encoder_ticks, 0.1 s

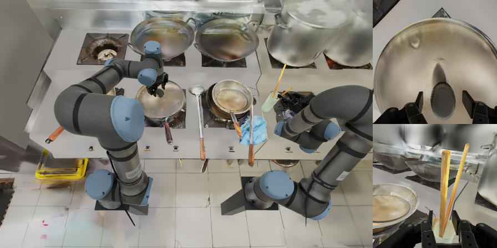R joints -116 -123 -135 56 141 -26, 489 -518 192, 87 44 -24, 47 -87 14, 36. L joints -97 -105 -104 -61 90 -55, 535 163 146, -1 0 -100, 75 -67 0, 68. Camera -173 32 1069, 48 -2 -88, 0 -100 2
727,643,513,2685,3650,1750,36,948,848,870,1350,3074,1417,68

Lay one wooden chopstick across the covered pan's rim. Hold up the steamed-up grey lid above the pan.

739,637,519,2691,3639,1757,0,948,848,870,1350,3074,1418,28
